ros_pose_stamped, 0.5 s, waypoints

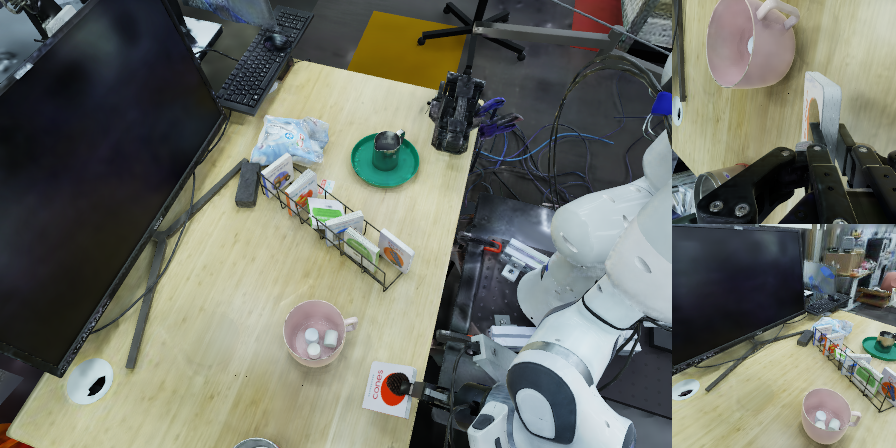R 244 291 119, 73 -12 -67, -68 -13 -72, 14. Camera 319 494 972, 17 -49 -85, -95 -32 0
pose: {position: {x: 0.2443, y: 0.2913, z: 0.1187}, orientation: {x: -0.672, y: 0.621, z: -0.338, w: 0.221}}
gripper: {position: 0.0141}

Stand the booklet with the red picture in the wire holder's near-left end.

pose: {position: {x: 0.2496, y: 0.2961, z: 0.1216}, orientation: {x: -0.674, y: 0.615, z: -0.341, w: 0.228}}
gripper: {position: 0.0000}
